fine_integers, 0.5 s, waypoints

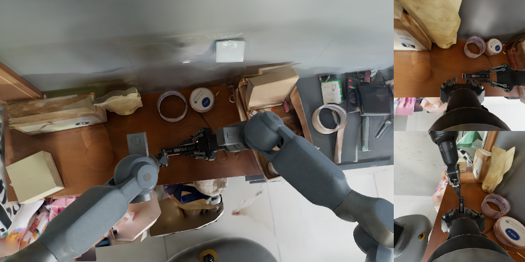R 518 -44 14, 13 72 -68, 99 -17 0, 22. L 522 29 35, 19 -14 -97, -18 -98 10, 35. Camera 392 -51 1363, 12 -4 -99, -31 -95 0
51818,-4442,1433,-19014,-16043,-8330,2190,52174,2889,3519,29957,-2592,3019,3522

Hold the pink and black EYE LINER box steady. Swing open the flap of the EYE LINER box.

51758,-4495,1462,-19061,-15959,-8282,2000,52266,3164,3013,30047,-2556,3045,3637
